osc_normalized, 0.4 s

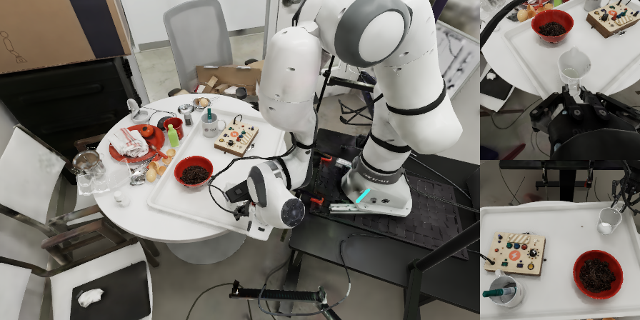R 378 173 72, 51 -35 -78, -57 -82 0, 27. Camera 217 620 879, 23 -61 -75, -93 -36 0

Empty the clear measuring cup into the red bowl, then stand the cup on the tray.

[0.003, 0.002, -0.005, 0.002, 0.004, 0.000, -0.29]
